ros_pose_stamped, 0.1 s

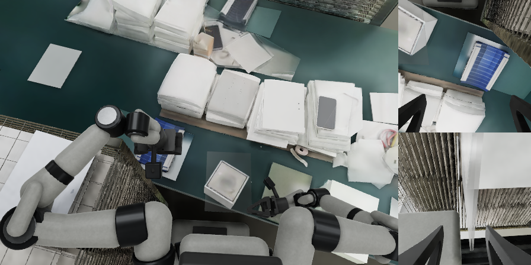R 174 -124 133, -18 98 -7, 0 -7 -100, 44. L 304 184 389, 1 -4 -100, -3 100 -4, 89. Camera 25 52 1212, 38 2 -92, 5 -100 0
right_pose: {position: {x: 0.1742, y: -0.1237, z: 0.1330}, orientation: {x: -0.728, y: -0.062, z: 0.066, w: 0.680}}
right_gripper: {position: 0.0440}
left_pose: {position: {x: 0.3039, y: 0.1838, z: 0.3889}, orientation: {x: -0.013, y: 1.000, z: -0.022, w: 0.005}}
left_gripper: {position: 0.0890}

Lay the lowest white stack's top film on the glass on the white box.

right_pose: {position: {x: 0.1734, y: -0.1338, z: 0.1303}, orientation: {x: -0.733, y: -0.062, z: 0.066, w: 0.675}}
right_gripper: {position: 0.0454}
